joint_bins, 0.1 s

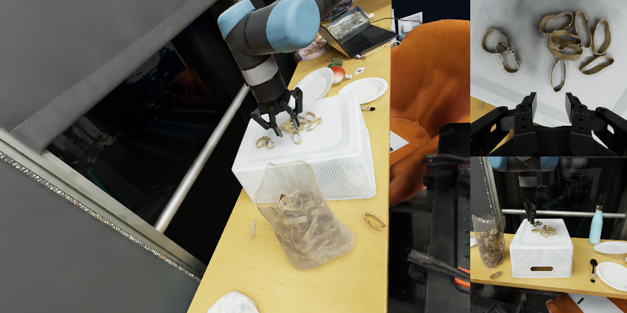R joints -194 -69 90 -111 -90 34, 635 -25 224, 0 0 -100, -75 -66 0, 37. Camera 303 371 583, 69 -44 -57, -72 -51 -48

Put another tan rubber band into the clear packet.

129 127 128 128 128 129 113
